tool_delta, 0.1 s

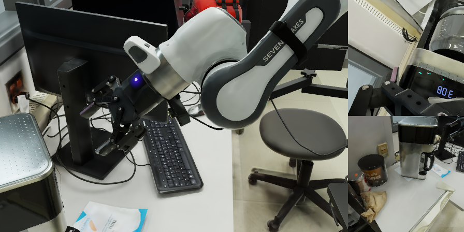R -162 405 585, -76 64 -11, 43 37 -82, 87. Camera 711, 0 53 85, 100 0 0

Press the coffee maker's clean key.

done
